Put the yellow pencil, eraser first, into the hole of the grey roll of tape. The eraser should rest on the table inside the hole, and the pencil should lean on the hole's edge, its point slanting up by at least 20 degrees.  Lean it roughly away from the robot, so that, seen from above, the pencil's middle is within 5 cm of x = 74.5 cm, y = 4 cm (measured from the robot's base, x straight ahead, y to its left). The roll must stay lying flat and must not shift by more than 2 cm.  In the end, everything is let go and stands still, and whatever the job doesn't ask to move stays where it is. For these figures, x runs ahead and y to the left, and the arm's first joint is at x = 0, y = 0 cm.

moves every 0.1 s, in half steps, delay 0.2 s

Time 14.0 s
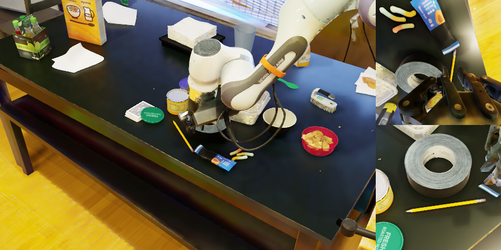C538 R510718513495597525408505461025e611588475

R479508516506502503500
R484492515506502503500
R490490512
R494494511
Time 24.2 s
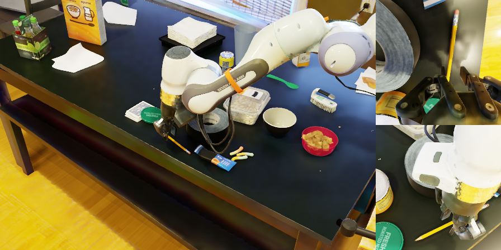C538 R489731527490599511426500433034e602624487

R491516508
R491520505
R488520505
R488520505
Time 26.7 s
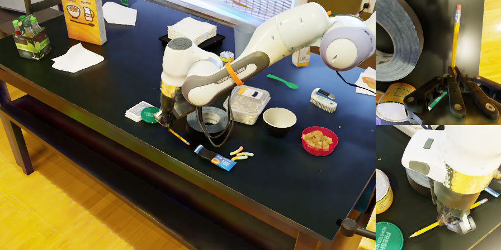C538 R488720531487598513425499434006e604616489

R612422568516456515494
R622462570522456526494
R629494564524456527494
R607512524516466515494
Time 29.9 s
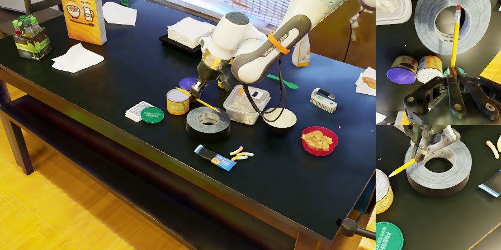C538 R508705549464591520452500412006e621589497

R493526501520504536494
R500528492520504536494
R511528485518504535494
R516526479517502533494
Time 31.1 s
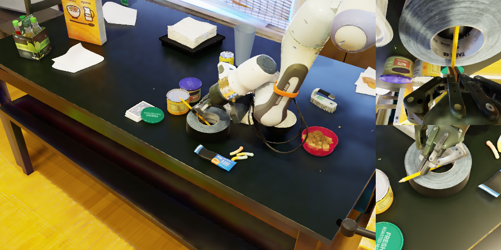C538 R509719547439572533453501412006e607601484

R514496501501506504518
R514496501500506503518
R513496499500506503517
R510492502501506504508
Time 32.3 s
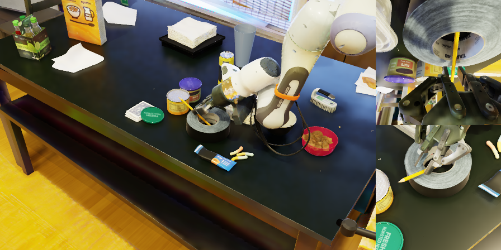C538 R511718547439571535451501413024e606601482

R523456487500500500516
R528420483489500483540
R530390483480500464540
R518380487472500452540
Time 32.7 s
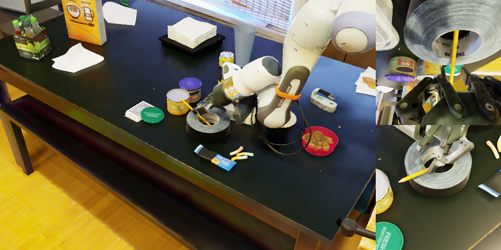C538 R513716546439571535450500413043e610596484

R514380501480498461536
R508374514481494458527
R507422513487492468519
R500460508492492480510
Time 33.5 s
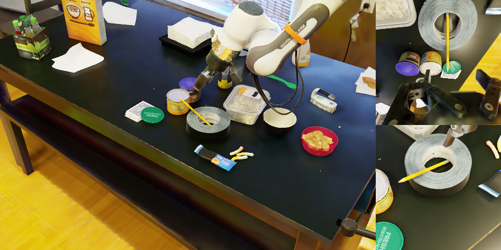C538 R515694544463590522449500414088e629577494

R494502514
R492500512
R494500508
R496500501
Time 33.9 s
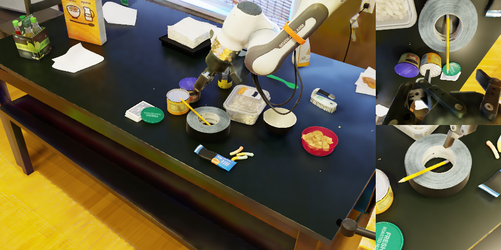C538 R515695545464591521450500413088e629578495

hold
hold
hold
hold
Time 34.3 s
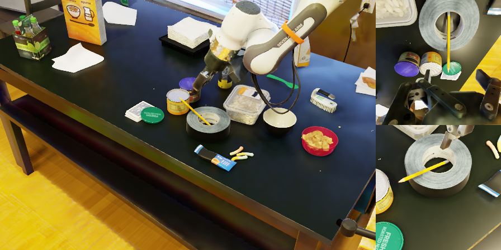C538 R514695545463591521451500413088e629579496

hold
hold
hold
hold
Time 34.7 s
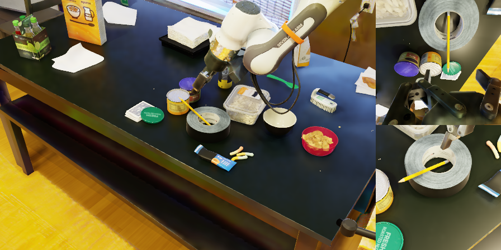C538 R514695545463591521451500413088e629579496

hold
hold
hold
hold
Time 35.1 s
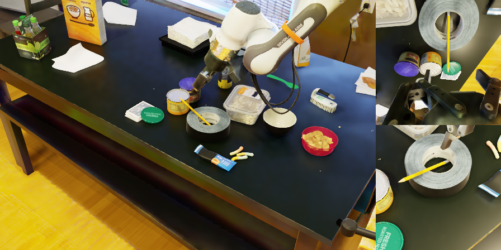C538 R514695545463591521451500413088e629579496

hold
hold
hold
hold
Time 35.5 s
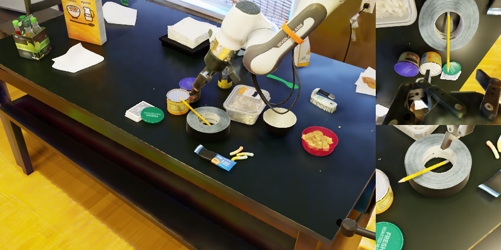C538 R514695545463591521451500413088e629579496

done
